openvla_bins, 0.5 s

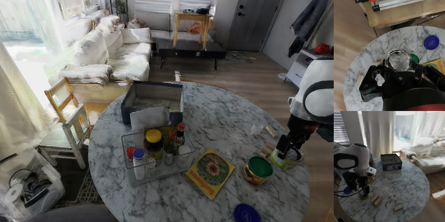R 447 158 596, 3 88 48, -90 23 -37, 84. Camera 600, 7 -78 -63

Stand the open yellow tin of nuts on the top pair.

145 108 164 128 135 132 126
